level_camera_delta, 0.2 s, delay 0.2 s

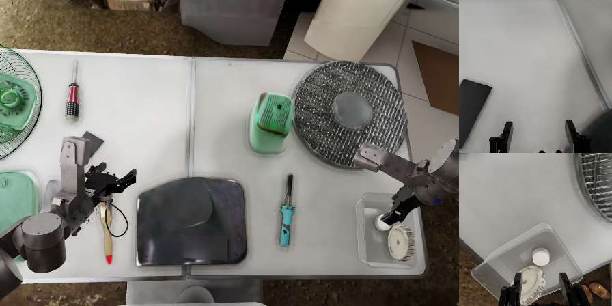R 426 752 108, 6 99 -11, 60 6 80, 51. L -200 810 198, 28 70 66, 96 -17 -23, 70. Camera 878, 7 95 29, 100 -8 0

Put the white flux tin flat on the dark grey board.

R520528476509485487499 L500500500500500500499
